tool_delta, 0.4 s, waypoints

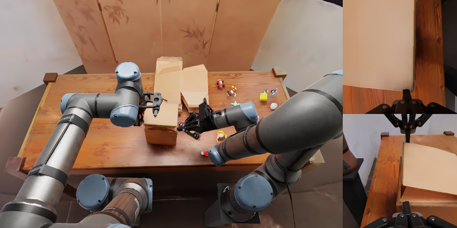R 40 833 440, -86 51 2, 2 0 100, 1. L -128 791 455, 2 100 1, -5 1 -100, 0. Camera 983, 0 85 53, 100 0 0

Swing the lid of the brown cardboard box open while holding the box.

R500500500500500500499 L502498494500501500501
